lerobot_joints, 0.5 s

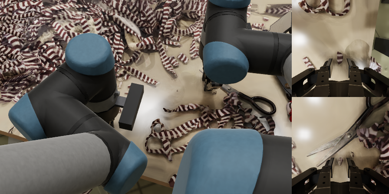R joints -170 -46 78 -122 -90 79, 692 5 22, 0 0 -100, -93 -36 0, 24. L joints -202 -73 125 -141 -90 64, 483 194 23, 0 -1 -100, -100 -6 0, 28. Camera 163 -2 768, 50 16 -85, 31 -95 0
{"right_j1.pos": -170.0, "right_j2.pos": -46.5, "right_j3.pos": 78.2, "right_j4.pos": -121.7, "right_j5.pos": -90.2, "right_j6.pos": 79.0, "right_grip.pos": 28, "left_j1.pos": -202.2, "left_j2.pos": -73.5, "left_j3.pos": 124.6, "left_j4.pos": -141.4, "left_j5.pos": -90.1, "left_j6.pos": 64.0, "left_grip.pos": 33}

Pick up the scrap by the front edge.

{"right_j1.pos": -170.0, "right_j2.pos": -46.6, "right_j3.pos": 78.0, "right_j4.pos": -121.1, "right_j5.pos": -90.3, "right_j6.pos": 79.0, "right_grip.pos": 28, "left_j1.pos": -202.1, "left_j2.pos": -73.2, "left_j3.pos": 124.7, "left_j4.pos": -141.6, "left_j5.pos": -90.1, "left_j6.pos": 64.0, "left_grip.pos": 33}
